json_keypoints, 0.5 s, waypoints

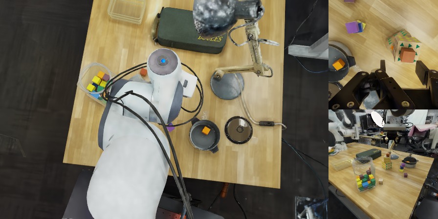R 546 66 204, 6 -3 -100, 71 70 2, 51. Camera 311 3 1109, 19 6 -98, 31 -95 0
{"arm": {"points": [539.6, 68.7, 324.3, 521.0, 40.5, 203.7, 571.6, 90.6, 205.2]}}

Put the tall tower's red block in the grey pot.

{"arm": {"points": [559.6, 88.0, 305.8, 538.6, 57.2, 186.3, 593.1, 103.6, 186.2]}}
